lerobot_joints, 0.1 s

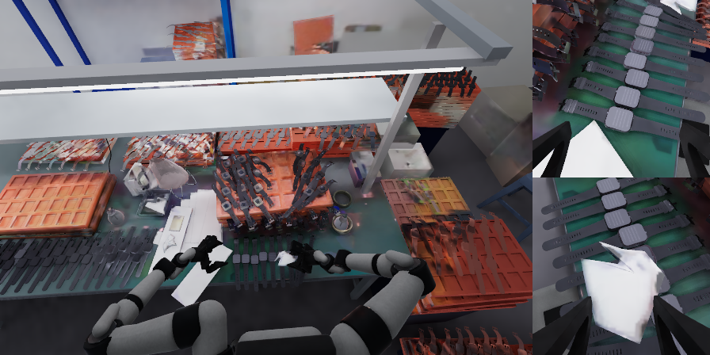R joints -73 50 -111 -94 57 -15 -17, 370 -84 100, 23 73 -65, 95 -32 -2, 49. L joints -19 81 -39 -112 38 -8 -45, 402 200 129, 23 -79 -57, -96 -28 -1, 88. Camera -47 31 1179, 63 -3 -78, -6 -100 -1
{"right_j1.pos": -73.4, "right_j2.pos": 50.0, "right_j3.pos": -110.6, "right_j4.pos": -93.8, "right_j5.pos": 57.1, "right_j6.pos": -14.8, "right_j7.pos": -16.7, "right_grip.pos": 54, "left_j1.pos": -19.3, "left_j2.pos": 81.3, "left_j3.pos": -39.3, "left_j4.pos": -112.1, "left_j5.pos": 37.8, "left_j6.pos": -7.8, "left_j7.pos": -45.3, "left_grip.pos": 98}

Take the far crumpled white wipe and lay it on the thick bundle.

{"right_j1.pos": -72.7, "right_j2.pos": 49.2, "right_j3.pos": -107.9, "right_j4.pos": -93.6, "right_j5.pos": 53.9, "right_j6.pos": -14.2, "right_j7.pos": -19.1, "right_grip.pos": 51, "left_j1.pos": -19.7, "left_j2.pos": 80.0, "left_j3.pos": -39.3, "left_j4.pos": -113.1, "left_j5.pos": 35.8, "left_j6.pos": -7.2, "left_j7.pos": -47.2, "left_grip.pos": 100}
